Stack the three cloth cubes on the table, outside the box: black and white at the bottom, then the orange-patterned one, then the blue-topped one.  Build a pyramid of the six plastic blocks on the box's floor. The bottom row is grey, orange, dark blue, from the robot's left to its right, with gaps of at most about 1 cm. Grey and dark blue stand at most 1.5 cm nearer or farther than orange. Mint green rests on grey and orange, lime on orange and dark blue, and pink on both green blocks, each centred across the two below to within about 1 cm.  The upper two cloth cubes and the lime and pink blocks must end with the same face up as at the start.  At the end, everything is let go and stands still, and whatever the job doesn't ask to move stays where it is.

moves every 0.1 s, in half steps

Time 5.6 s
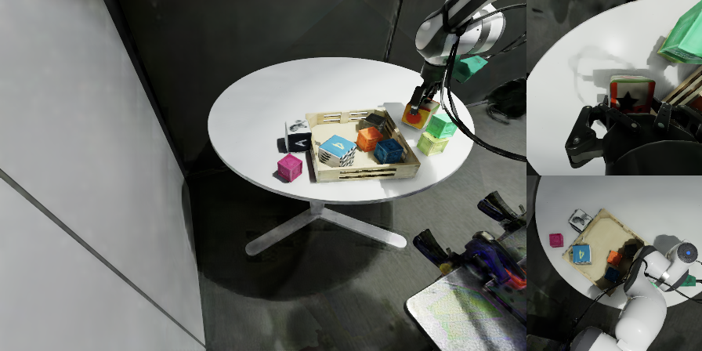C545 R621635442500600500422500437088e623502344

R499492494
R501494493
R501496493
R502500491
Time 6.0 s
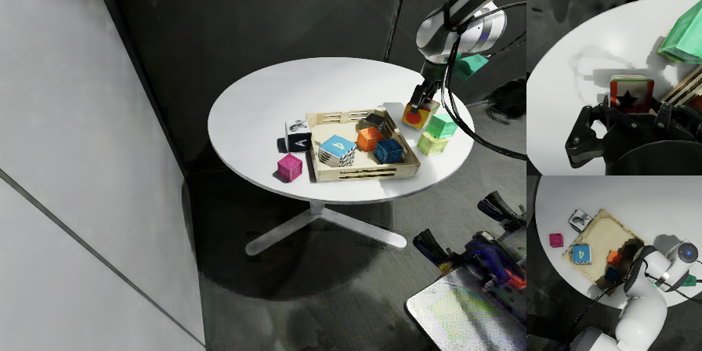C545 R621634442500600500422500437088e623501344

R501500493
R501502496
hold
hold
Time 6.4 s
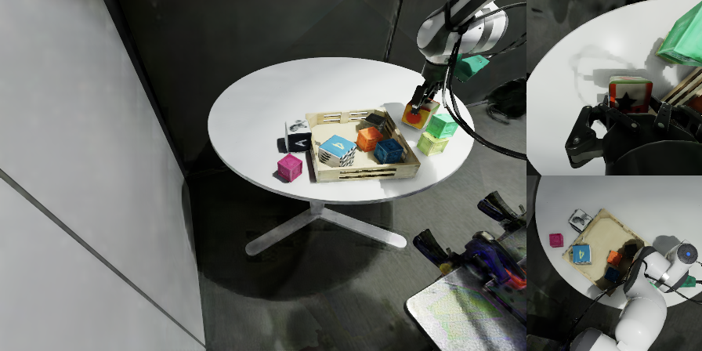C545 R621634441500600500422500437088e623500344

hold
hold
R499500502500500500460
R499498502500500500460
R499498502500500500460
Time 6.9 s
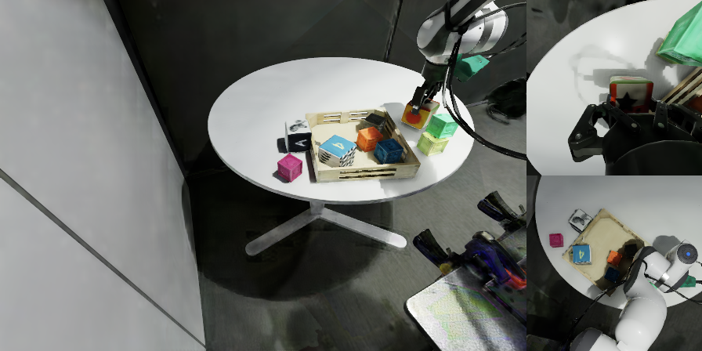C545 R621634441500600500422500437073e623500344

R499498502500500500460
R500500500498500499460
R500502500498500499460
R501484493498500499460
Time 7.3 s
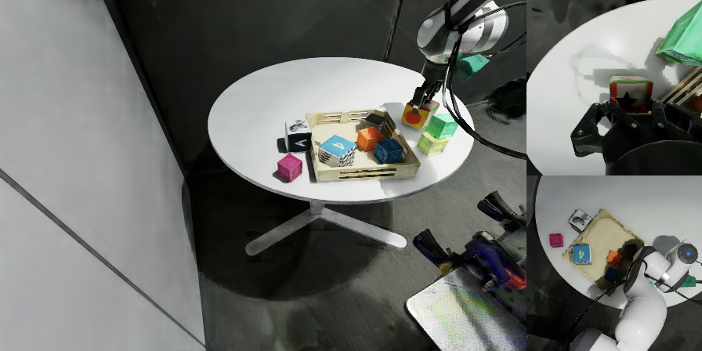C545 R621633442500600500422500437066e623500343

R501464488498500499460
R501412483
R500366477
R450362466496508499490
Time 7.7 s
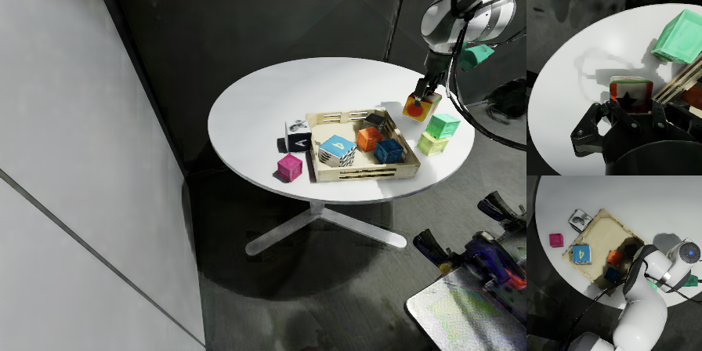C545 R620623442499600502422500438066e623495340

R403378455496516499490
R356418451495524496490
R330452451495528493490
R325476454495530493490
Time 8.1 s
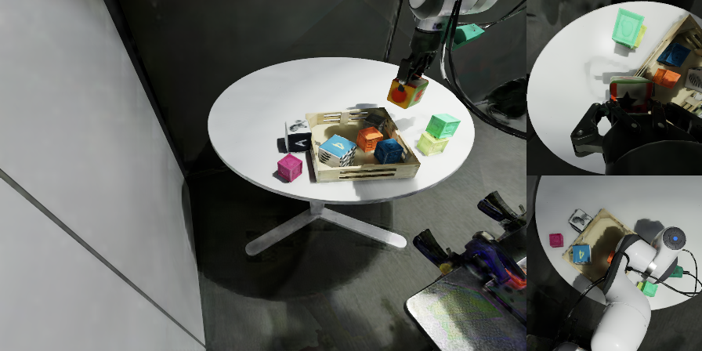C545 R598609437497600501416498445066e617486333

R333486460495532493490
R343488463496534492490
R347486469496534492490
R345482475496534492490
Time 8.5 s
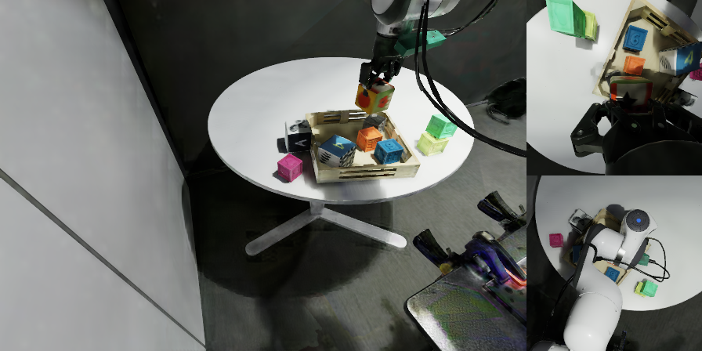C545 R570607430496600500409497458066e607486329

R340484477499534492490
R337488481499534492490
R336494483499532492490
R335500487499532489490
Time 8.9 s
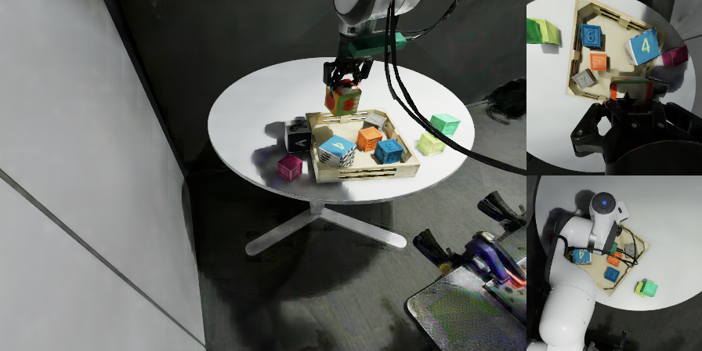C545 R544603423496600500404496472066e597489326

R334504492499534489490
R346510499500532490490
R359516504500528490490
R400526511500522490490
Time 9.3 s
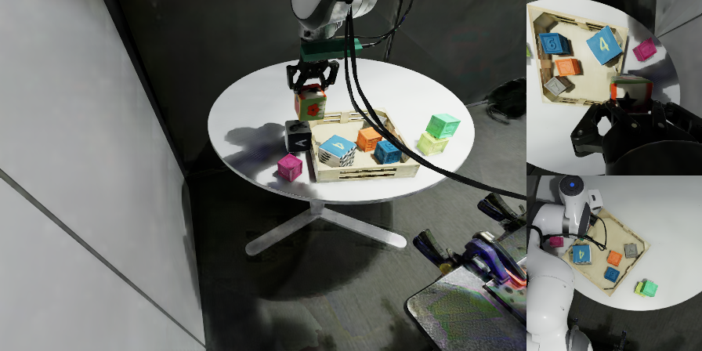C545 R520603418496600499401496484066e588496326

R434532517501518488490
R468528521503512490490
R490520523503508490490
R502512520502506491490
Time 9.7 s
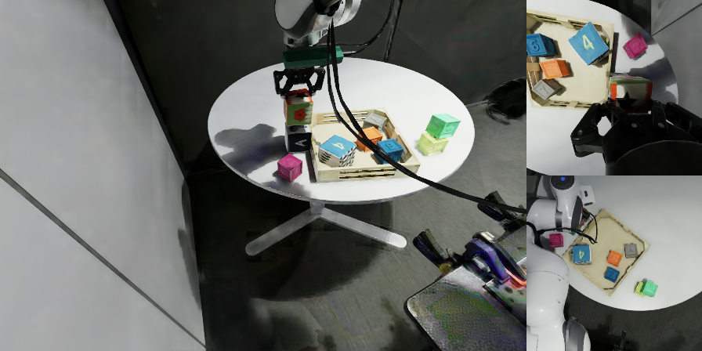C545 R513606419496600499401496489066e584503327

R505506517502506491490
R507504513502506491490
R509506512502504491490
R506506512502504491490
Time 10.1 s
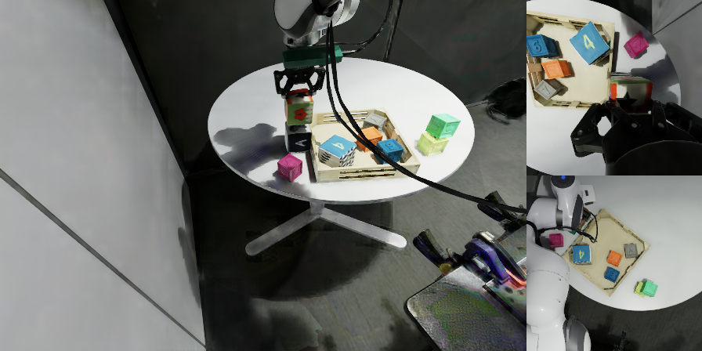C545 R514606420498600499400498490066e584504328

R500504510502502494490
R497502508
R496500502
hold
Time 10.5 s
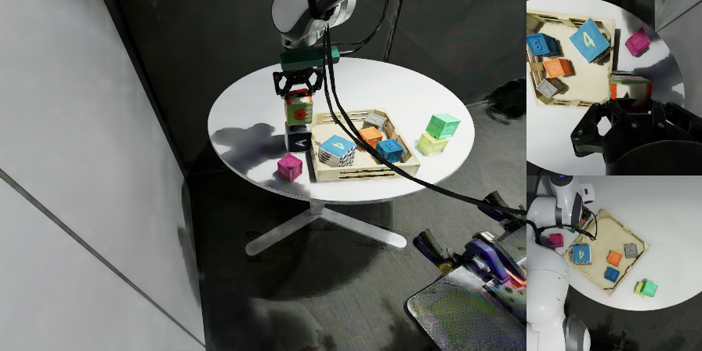C545 R513607421500600500400500491066e583507328

hold
R503496500
R504496498
R504498498
R502498497
R502498497
R502498497
R502498497
R501510498
R500522500
R500534500
R499544502
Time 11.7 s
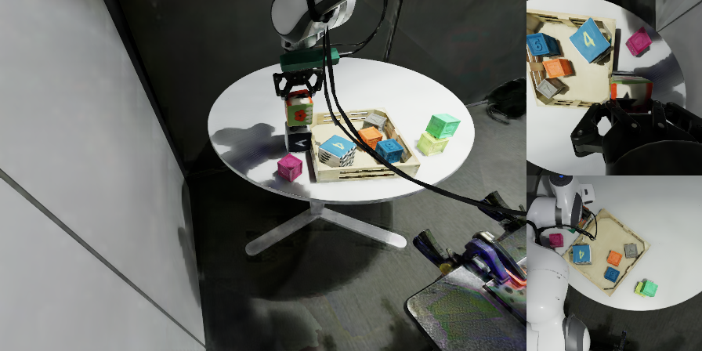C545 R514608421501600499400501491066e583507328

R498544503
R493538505
R491522508
R490510510503500505490
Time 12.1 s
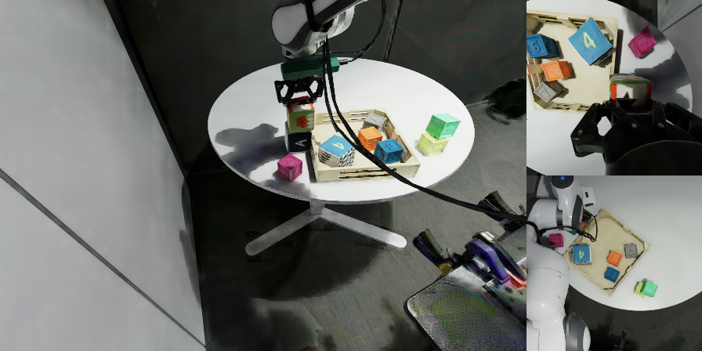C545 R515612420502600498400502491066e582509329

R489504511503500505490
R489504511503500505490
R490504510503500505490
R490504510503500505490
R490504510503500505490
R491504508
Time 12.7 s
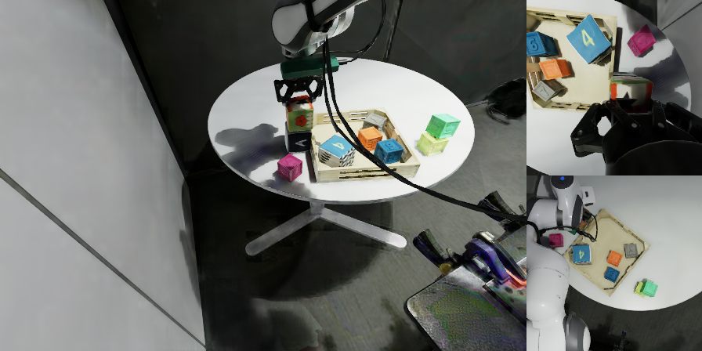C545 R514612421501600499400501491066e582509329

R493506505
R494506501
R496506499
R497504498
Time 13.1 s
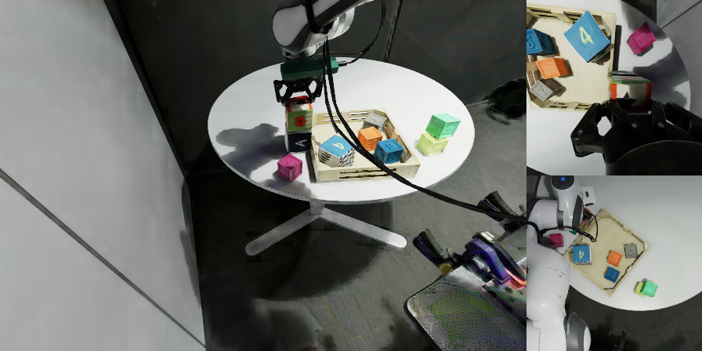C545 R514613421500600500400500491066e582509329

hold
hold
hold
R498498499500500500523
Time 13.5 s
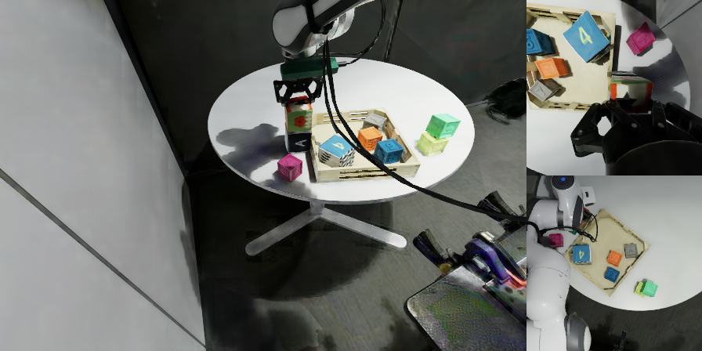C545 R514613421500600500400500491066e582510329

R498498499500500500523
R498498499500500500523
R500498500500500500516
R501478498500500500508
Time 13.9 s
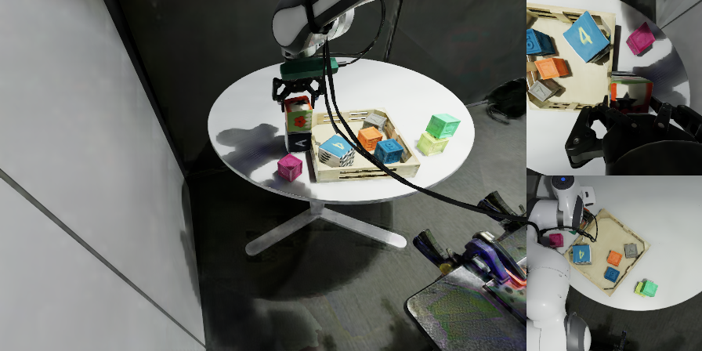C545 R513613421500600500400500491089e582509329

R501456498
R509406489500494500500
R518362481498490499500
R554392441497468498500
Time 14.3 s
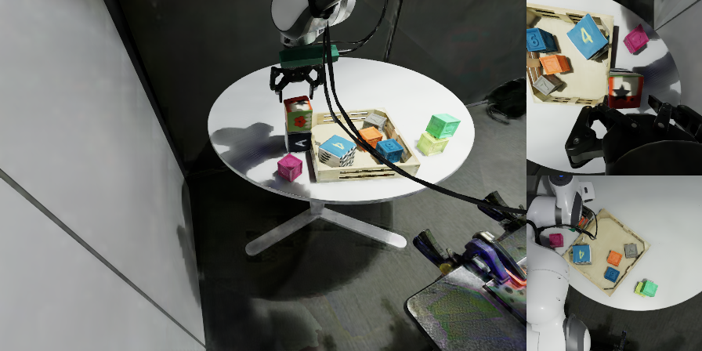C545 R512603422498600502401498488089e584505328

R563430433497466495500
R601486394495448493500
R620536373499434494500
R638568356499422494500
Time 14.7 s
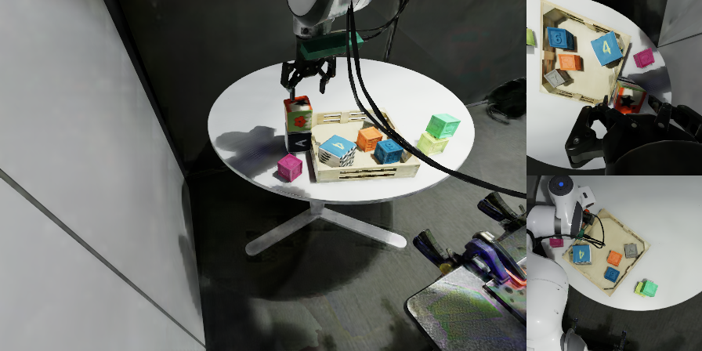C545 R521601412498600500407498464089e589491322

R635582357501426496500
R625584367501434496500
R593564400501454498500
R566546432501470498500
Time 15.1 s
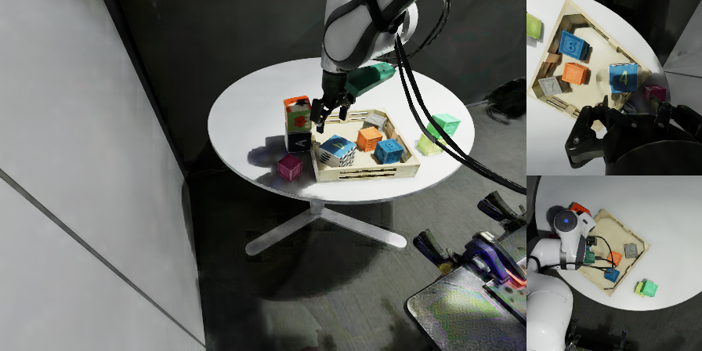C545 R536615396499600499421499438089e595483318

R540518462501482498500
R525500481502490497500
R517488491504494498500
R515486494503494500500
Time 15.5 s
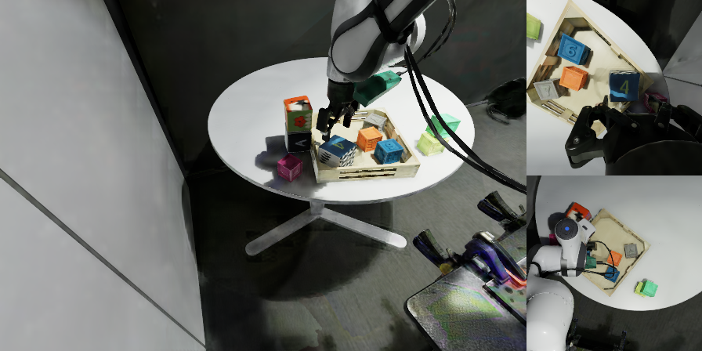C545 R538618393499600499424499435089e596482318

R515486494
R515488494
R514490495
R511492496
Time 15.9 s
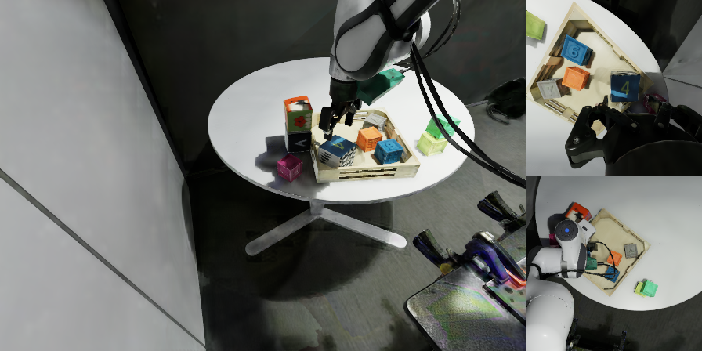C545 R539617393500600500425500434089e597481317

R505496497
hold
hold
R499502502
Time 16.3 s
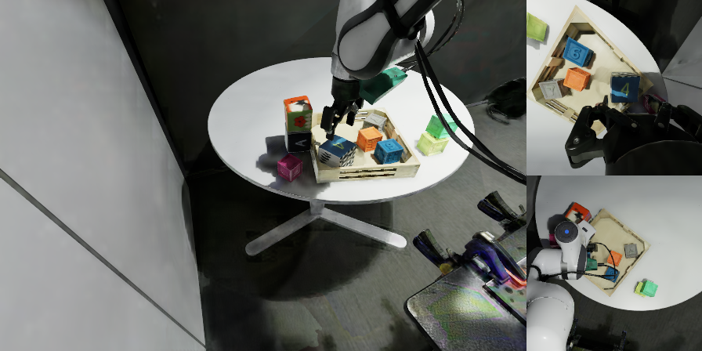C545 R540616392500600500425500433089e597480317

R498502503
R499502504
R499502504
R498502503
R498502503
R498502503
R498502503
R498518503
R495534503
R495552506
R494564508
R494570508
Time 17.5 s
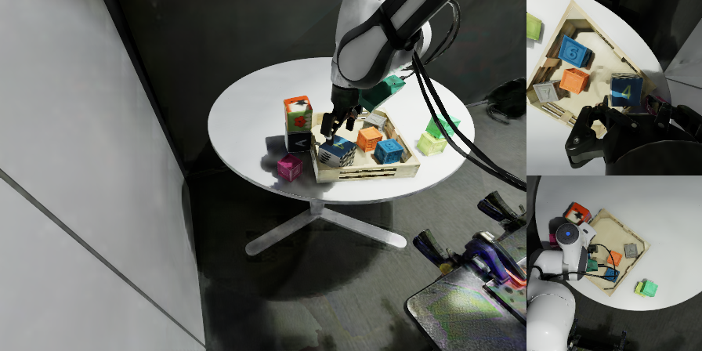C545 R540622392500600500425500433089e596482319

R493570509
R491562508
R491554511
R491540511
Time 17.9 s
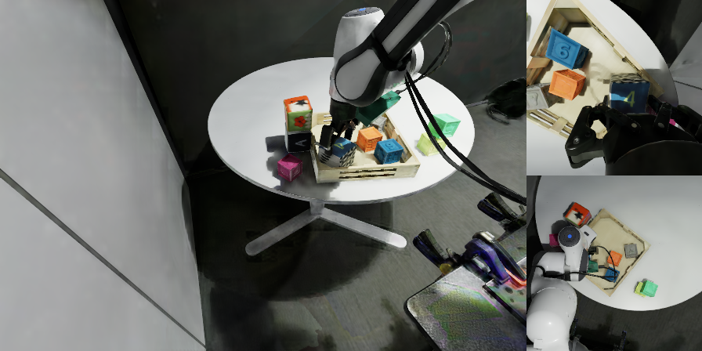C545 R540630392500600500426500433089e594487322

R493530509
R495514506
R499502502
hold
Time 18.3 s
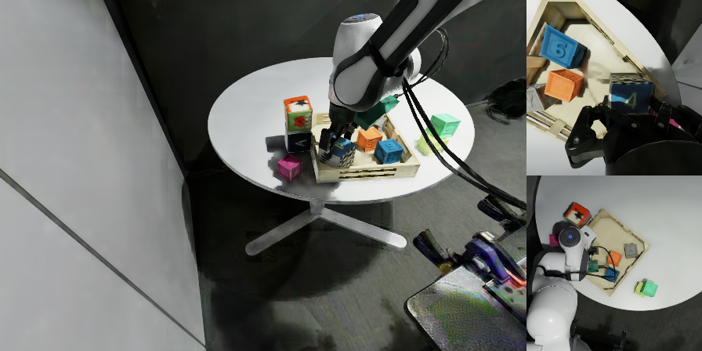C545 R540632392500600500425500433089e593488323

hold
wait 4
R499498502500502500460
R499498502500502500460
R498498499500502500460
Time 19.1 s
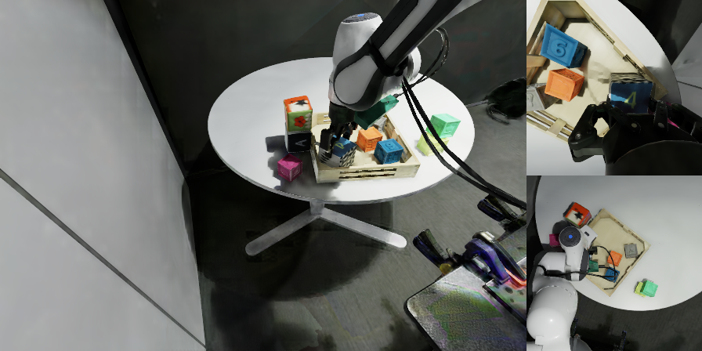C545 R540632393500600500425500433074e593488323

R500498497498502499460
R501500498498502499460
R500500497498502499460
R505480494498502499460
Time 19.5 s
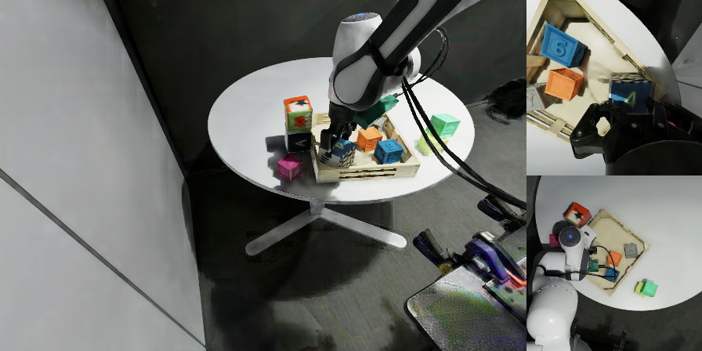C545 R540632393500600500425500433070e593488323

R509462489
R510410485
R516364480
R515324481
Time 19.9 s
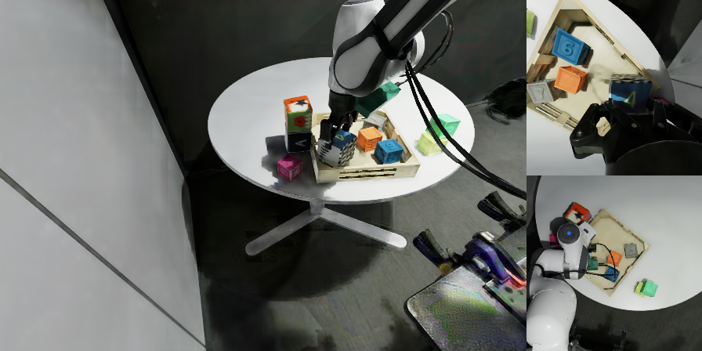C545 R539621394499600500425500433070e596483319

R512302484
R498300499500510497490
R489306511500518497490
R461336543500534497490
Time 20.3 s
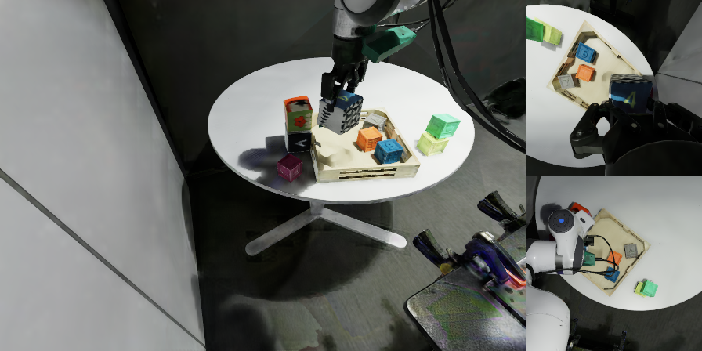C545 R537591395499600500422499437070e603473310

R434362571498548496490
R407422602498566496490
R384472625498578496490
R380530630497576495490
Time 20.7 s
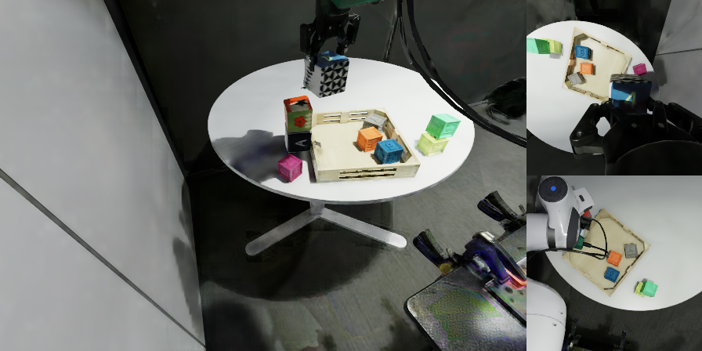C545 R527573407498600501406499465070e599477313

R383568624495568496490
R409582594495548496490
R432576564497530498490
R457548535498516499490
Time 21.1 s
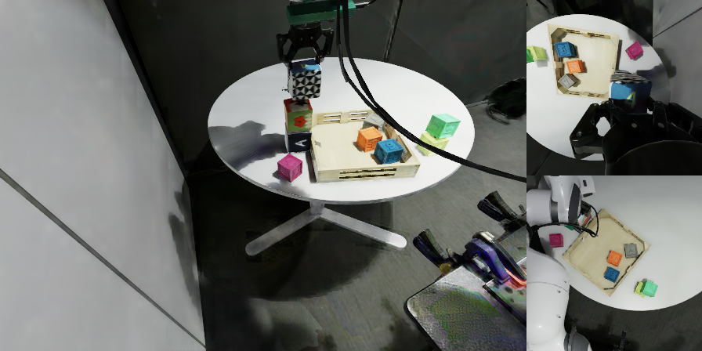C545 R516584420500600500401500488070e589494325

R472522516498508499490
R481502505
R486496499
R487498497
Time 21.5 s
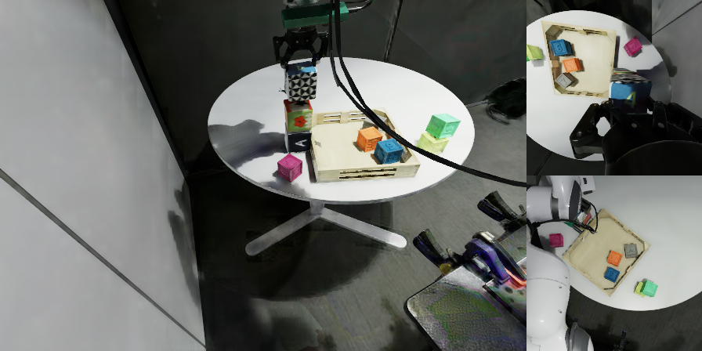C545 R515585422500600500400500490070e587498327

R488504496
R490508497
R493508499
R497506500
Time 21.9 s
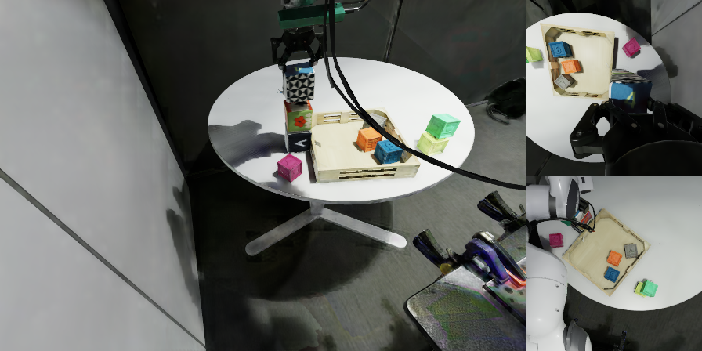C545 R513585421500600499400500491070e586500327

hold
hold
R503496500
R501496498
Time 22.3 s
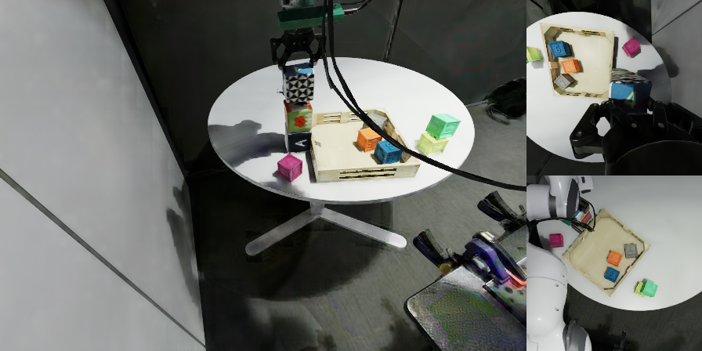C545 R513585421500600500400500491070e586500327

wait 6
R501510498
R501522498
R501534498
R501546498
R499544502
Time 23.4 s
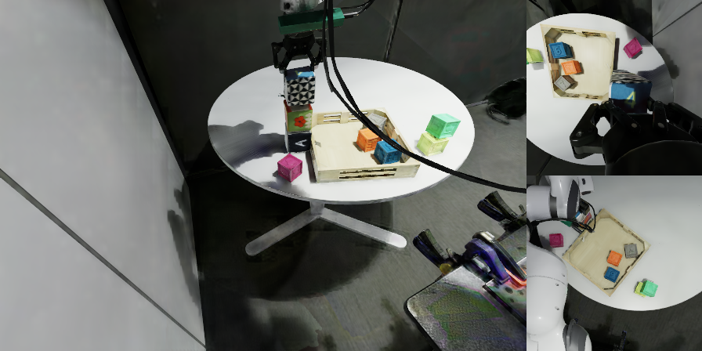C545 R514588420502600498400501491070e585501327

R495538503
R492522507
R492510507
R492506507505500504490
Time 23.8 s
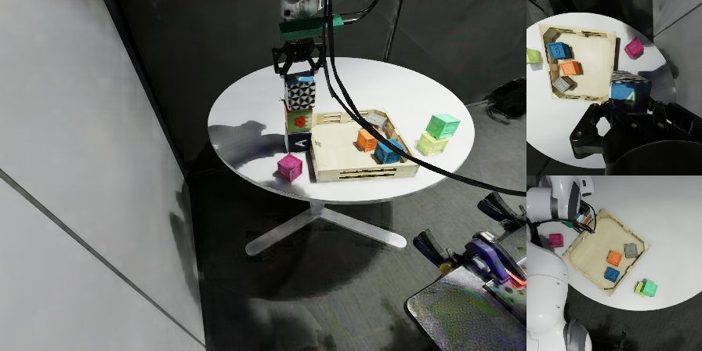C545 R514591420502600498400502491070e585502327

R492506507505500504490
R492506507
R493506505
R493506505
R495506503
R497504500
